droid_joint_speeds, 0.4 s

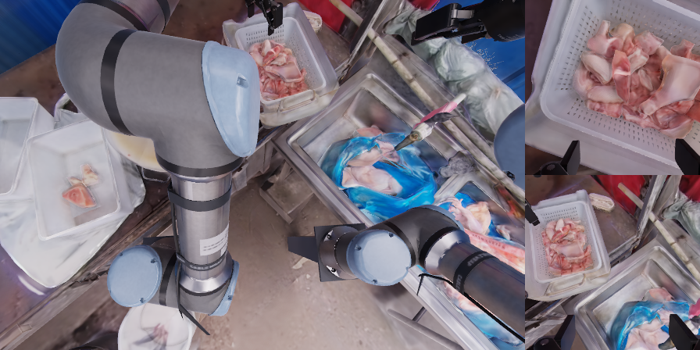R joints -72 -53 -111 -78 81 15, 371 -323 483, 49 0 -87, 0 -100 0, 87. L joints -104 -128 -63 -79 90 38, 694 -46 215, -1 0 -100, -79 -62 1, 88. Camera 62 12 804, 25 -5 -97, -6 -100 4

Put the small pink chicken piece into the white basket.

done
